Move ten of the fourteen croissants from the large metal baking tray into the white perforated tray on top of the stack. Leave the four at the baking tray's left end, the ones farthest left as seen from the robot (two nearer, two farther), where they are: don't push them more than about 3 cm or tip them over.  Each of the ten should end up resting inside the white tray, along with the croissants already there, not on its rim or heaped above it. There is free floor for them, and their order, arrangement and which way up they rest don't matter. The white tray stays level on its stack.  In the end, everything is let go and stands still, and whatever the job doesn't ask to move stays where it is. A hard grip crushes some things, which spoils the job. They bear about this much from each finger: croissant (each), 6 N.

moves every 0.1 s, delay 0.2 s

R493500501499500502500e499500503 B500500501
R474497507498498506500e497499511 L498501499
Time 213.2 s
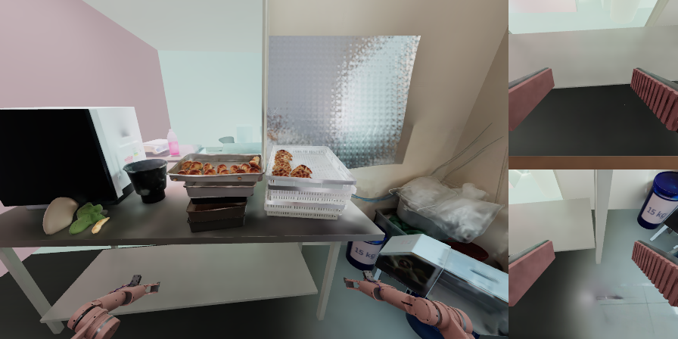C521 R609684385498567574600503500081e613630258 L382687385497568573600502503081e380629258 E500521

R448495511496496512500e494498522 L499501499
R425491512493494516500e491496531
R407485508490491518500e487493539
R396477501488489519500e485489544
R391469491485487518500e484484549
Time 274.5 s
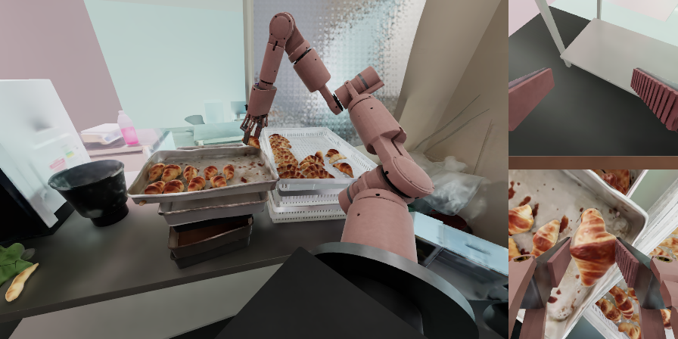C529 R501559408479594527577499564045e567522387 L317689256446568549569502573081e405631165 E456529

R634549554497555499500e562531490
R586535524498533499500e537522492
R532514507499512500500e514509496
R505503501
hold
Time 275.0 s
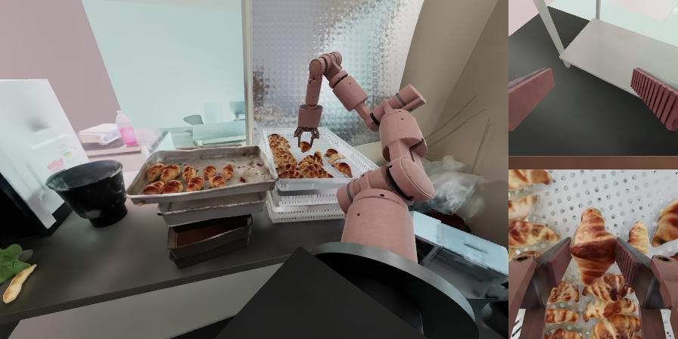C529 R560578441509595531597499475045e596533385 L317689256446568550569502573081e405631165 E456529

hold
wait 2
R500506500
R500511500
R501513499
R501511499
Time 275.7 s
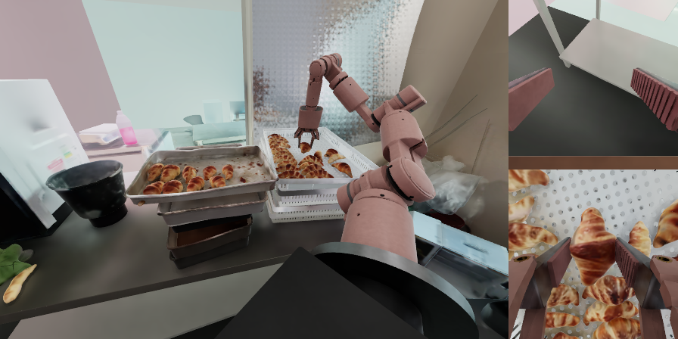C529 R560580441509594532597500474045e597534385 L317689256446568549569502573081e405631165 E456529

R501511500
R500512500
R501511500
R501510500
R500507500
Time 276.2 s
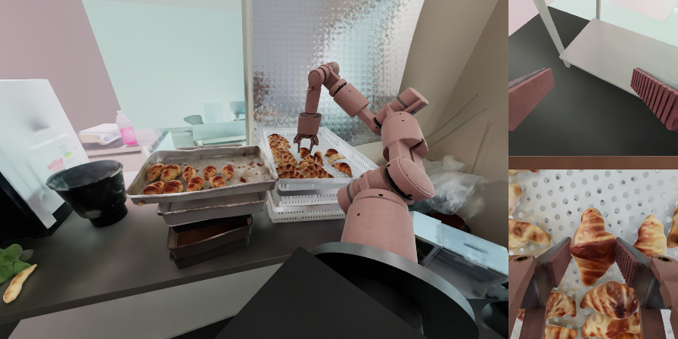C529 R560586441509594532597500474045e600536384 L317689256446568550569502573081e405631165 E456529

R500503500500500500518
R500500500500500500518
R500499500500500500512
hold
R500494500
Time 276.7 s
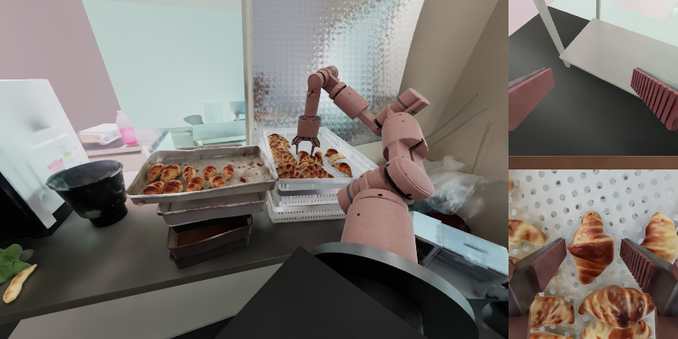C529 R560589441509594532597500474062e600537384 L317689256446568549569502573081e405631165 E456529

R501488500
R500486500
R499486500500500500495
R499486500500500500495
R499486500501500500495
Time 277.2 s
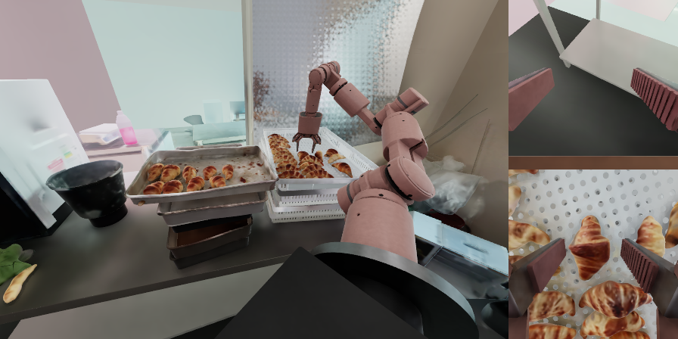C529 R560585441509595531597499474062e599536384 L317689256446568549569502573081e405631165 E456529

R499492500
hold
hold
hold
R494496499e496497501
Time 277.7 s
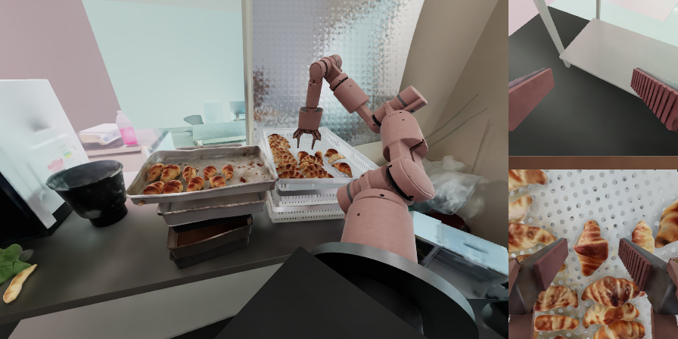C529 R560580441509594532597500474057e596534385 L317689256446568549569502573081e405631165 E456529

R477487497502497499500e484491505
R455476493505494498500e470484508
R434471486506492498500e455479509
R417472475506489498500e441479509
R406479461505486498500e431483506
R403489447503485499500e425490501
